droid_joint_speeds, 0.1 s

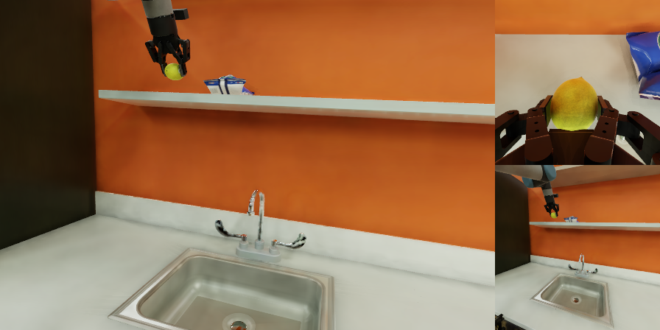R joints -193 -85 64 -99 -83 -12, 637 21 692, 50 1 -87, 2 -100 0, 49. Camera -137 -476 552, 94 30 -16, 31 -95 6

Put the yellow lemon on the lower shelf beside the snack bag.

[0.13, 0.42, -0.44, 0.01, -0.07, 0.12, 0.58]
